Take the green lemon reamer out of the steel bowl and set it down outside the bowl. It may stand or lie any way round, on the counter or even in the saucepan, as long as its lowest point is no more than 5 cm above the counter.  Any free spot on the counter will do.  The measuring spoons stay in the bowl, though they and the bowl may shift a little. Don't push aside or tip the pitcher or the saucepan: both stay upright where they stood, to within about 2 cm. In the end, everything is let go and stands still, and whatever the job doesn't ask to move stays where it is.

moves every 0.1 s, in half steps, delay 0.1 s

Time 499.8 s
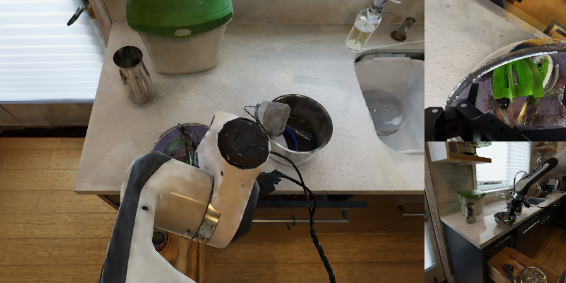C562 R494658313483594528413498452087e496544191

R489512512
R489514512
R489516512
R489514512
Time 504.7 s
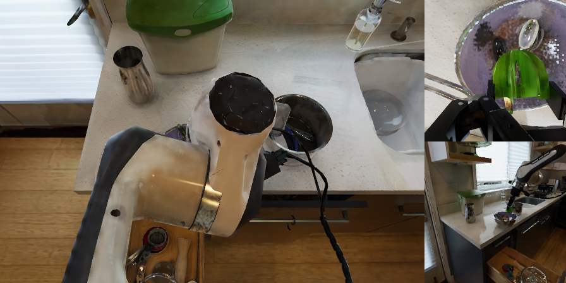C562 R492637316483594530412500452057e496541183

hold
hold
hold
hold
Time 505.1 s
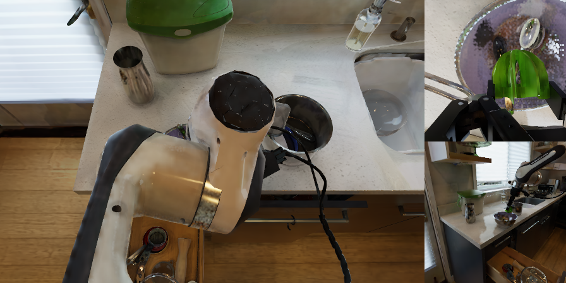C562 R492637316483594529412500452057e496541184

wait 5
R472498505506504501490
R443498513508510502490
R432500518509510503490
R418502523511512502490
R415508525514514503490
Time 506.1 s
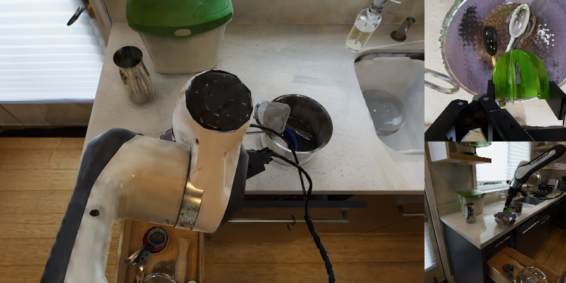C562 R485636318483593532411499455057e494541184

R412512527514514503490
R410514528515514504490
R408514530515514504490
R411514530515516504490
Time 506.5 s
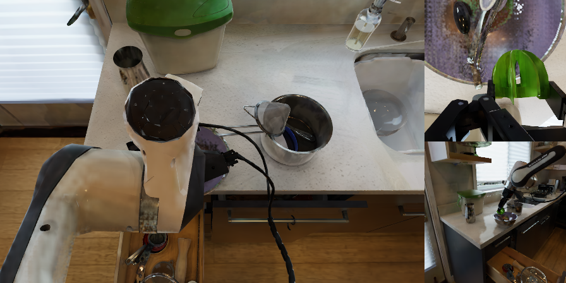C562 R471636321485591538408501461057e492542185

R410512531515516504490
R410512531513516505490
R408510532515514507490
R406512536515514507490
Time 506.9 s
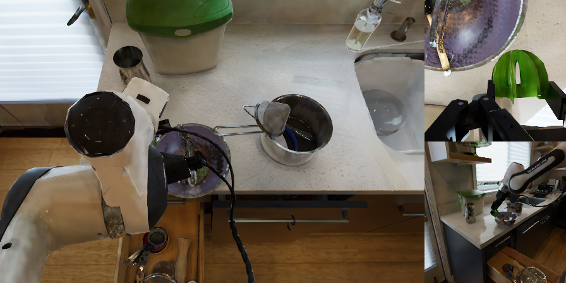C562 R457637324487589544405501469057e489543188

R406514541515514507490
R408516542515514507490
R416536541513512505490
R425554540511510505490
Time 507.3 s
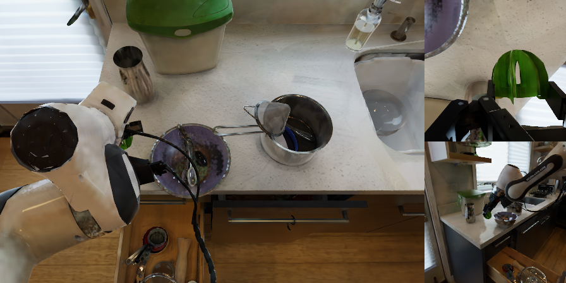C562 R443638328488586550403501475057e485545192

R433568537509510506490
R452576533508506504490
R471574528505502504490
R483566521
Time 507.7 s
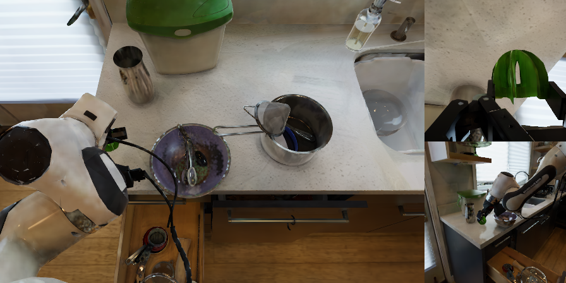C562 R434647330490584553402501480057e480549198

R491552518
R493540517
R490532514
R491526511
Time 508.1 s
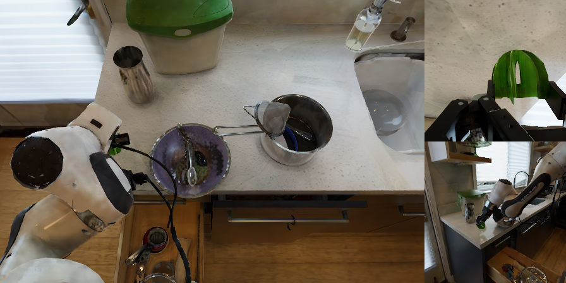C562 R433655332490584553402501480057e478553202

R490524510
R491524508
R494524509
R494524509
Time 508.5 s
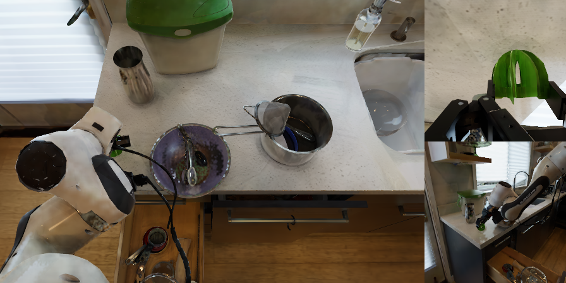C562 R433658332490584553402501480057e477554203

R494520509
R494514509
R493508507
R493506507
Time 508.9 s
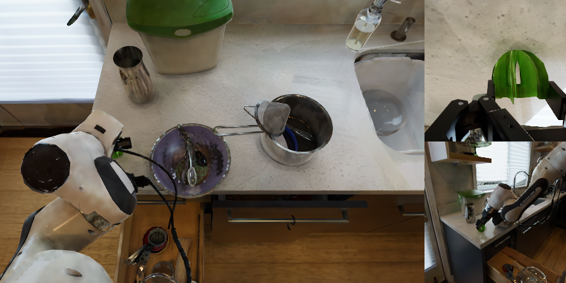C562 R433660332490584553402501480057e477555204

R493504507
R493504507
R495506506
R498504504
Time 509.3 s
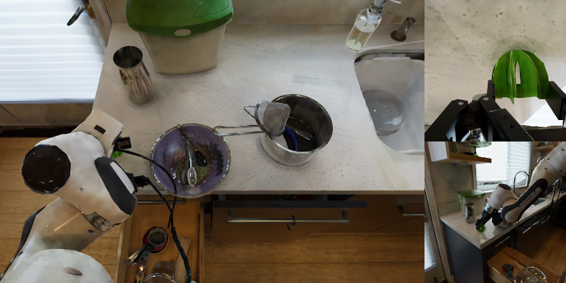C562 R432661332489583554402500480057e477555205

R499502503
hold
hold
hold
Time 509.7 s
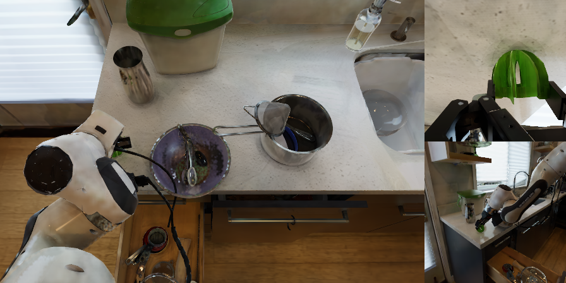C562 R432661333489583555402500480057e476556205

R500500500500500500531
R500500500500500500531
R500500500500500500531
R500500500500500500524
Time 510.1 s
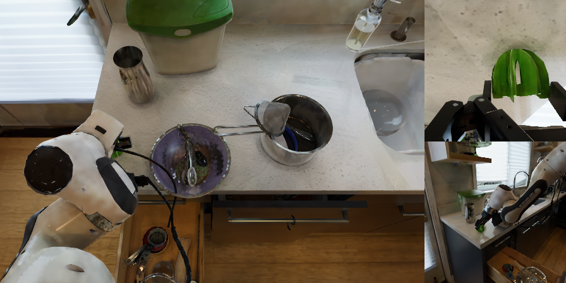C562 R432661333489583555402500480068e476556205

R500500500500500500515
R502500499500500500505
hold
hold
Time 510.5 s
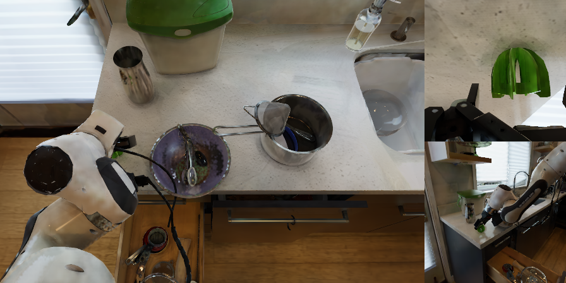C562 R432661333489583555402500480088e477555205

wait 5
R502476492
R503452483
R505416472
R509386460
R511380446
R513384438
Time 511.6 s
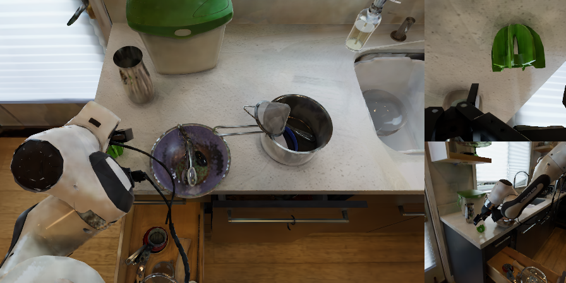C562 R432651334488581557402500480088e478552201

R513422442493498497500
R512462450493498497500
R510492462492498498500
R507508468492498498500
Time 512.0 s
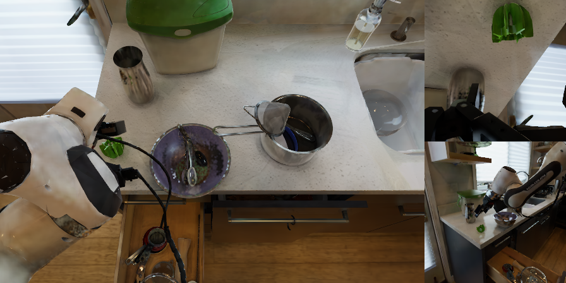C562 R433637330489581558402500481088e481547193

R505508475492498498500
R503504476494498499500
R504500481
R504496485
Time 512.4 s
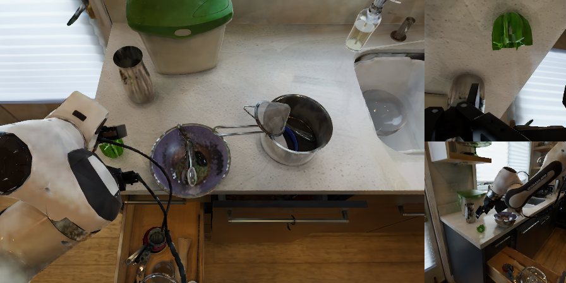C562 R433639328489582556402500481088e481546192

R503496491
R502496496
hold
hold
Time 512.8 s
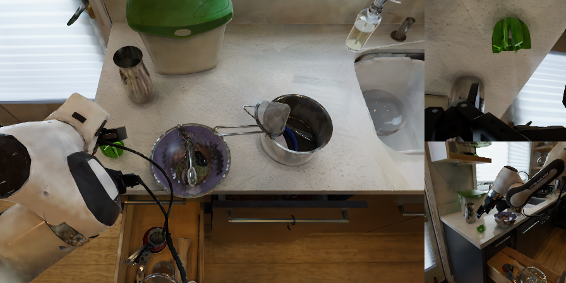C562 R434638326489583555402500481088e482545191

hold
hold
hold
hold
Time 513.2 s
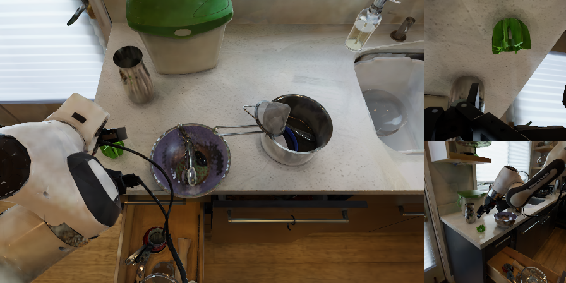C562 R434638326489583555402500480088e482545191

hold
hold
hold
hold
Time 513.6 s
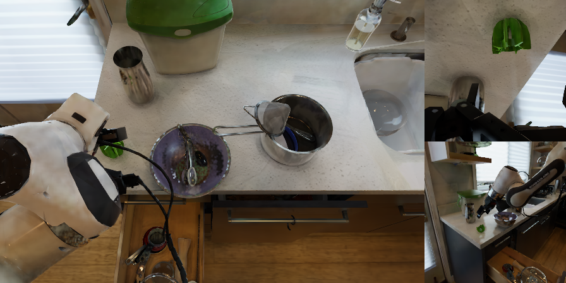C562 R434638326489583555402500480088e482545191

hold
hold
hold
hold
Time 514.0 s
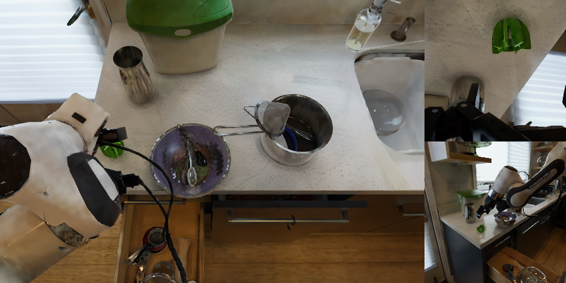C562 R434638326489583555402500480088e482545191

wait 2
R498498504
R498498504
R498498504
R498498504
done
